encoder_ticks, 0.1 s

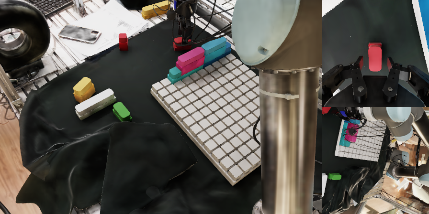R joints -24 -55 68 -103 -91 96, 697 -210 49, -1 0 -100, -87 49 0, 57. Camera 133 387 716, 45 -40 -80, -65 -76 2
1769,1425,2818,881,1011,3139,57

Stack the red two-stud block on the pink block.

1769,1431,2830,863,1012,3138,56
